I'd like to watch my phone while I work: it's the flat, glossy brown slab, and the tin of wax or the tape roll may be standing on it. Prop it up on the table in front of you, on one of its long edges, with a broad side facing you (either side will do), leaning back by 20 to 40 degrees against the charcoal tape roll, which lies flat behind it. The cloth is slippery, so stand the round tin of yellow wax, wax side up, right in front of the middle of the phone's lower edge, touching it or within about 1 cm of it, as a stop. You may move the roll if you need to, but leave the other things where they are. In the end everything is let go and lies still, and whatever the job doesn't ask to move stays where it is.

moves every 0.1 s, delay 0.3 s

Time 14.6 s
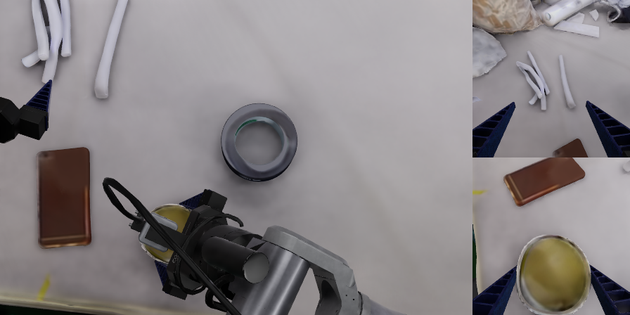C579 R470741266443579523538501593096e564689219 L422697319524558577595501469104e406683208

R494504500
R496503500
R497499501
R498498501
R499498501
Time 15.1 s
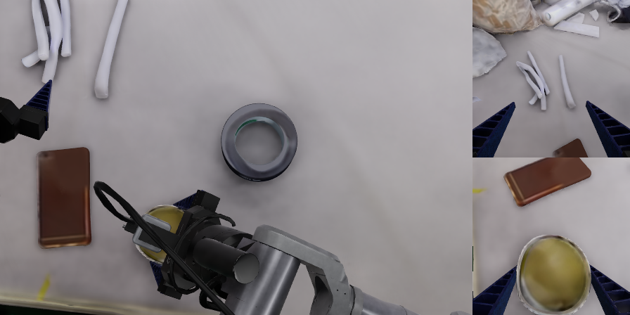C579 R468743265443579522536500593096e564688222 L422697319524558577595501469104e406683208

R499498501
R499498500
R499499500
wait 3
R499500500500500500514 L514506497495498501460
R500500500500500500510 L527512494490497501460
R500500500500500500507 L537510495490499501461
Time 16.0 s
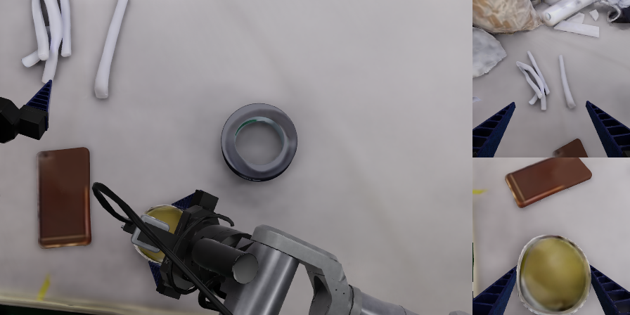C579 R467743265443579522536500593096e563688222 L422697319524558577595501469104e407683209

R508491498 L534510495489498502480
R515481495e517495506 L536511494489498502492
R516478494e519494506 L535510495490498501500
R517478496 L535511494489498501500
R520479497 L535512494488498502500e508495531
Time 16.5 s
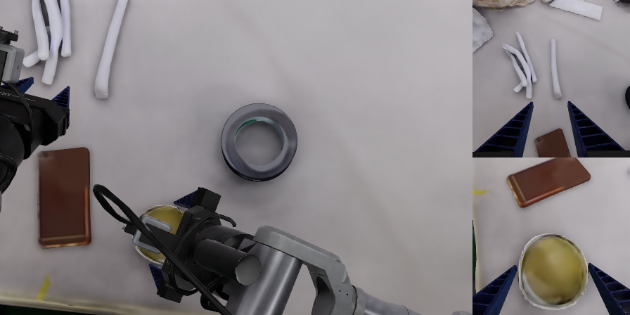C579 R470739265443579522536500593103e566687222 L436704315517574565597499476051e412684219

R521481499500502500500 L534512494489498501500e506493530
R524484502499503500500 L531512494489498502500
R528485505499503500500 L533513494488497502500
R530487508500503500500 L534512495489498502500
R530489509500504500500 L532512494489498502500e500482533
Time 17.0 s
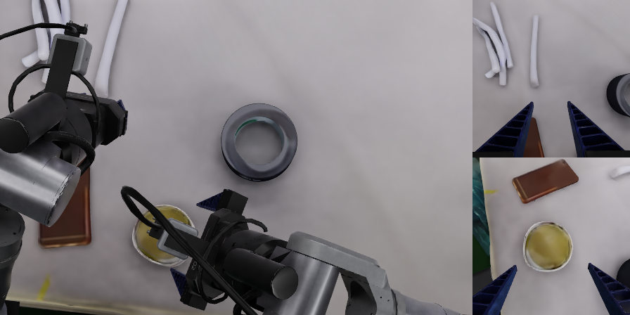C579 R479730264443579523537500593103e575685223 L451710312512585551598497482051e417683232

R532491512500504500500 L531512494489497502500e493475536
R533490513500504500500 L528512495489498503500
R521494509 L518507497493499502500
R520494508500503500500 L518507497493499502500e508487519
R527493510499504500500 L525510495491498502500e515485522
